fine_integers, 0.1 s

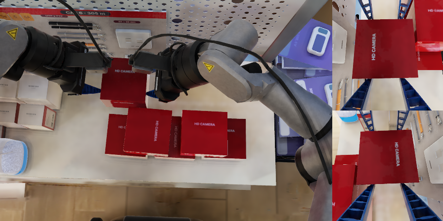R 430 39 171, 1 56 -83, 100 -4 -1, 51. L 434 166 169, -2 -55 -83, -100 2 1, 51. Camera 198 -8 994, 19 1 -98, 4 -100 0
43043,3903,17069,-19222,-18478,-5710,5088,43351,16587,16926,18701,-18959,5513,5058

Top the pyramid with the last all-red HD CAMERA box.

42733,4165,22629,-19010,-18470,-5981,5009,43082,15219,22484,18452,-18930,5799,4971
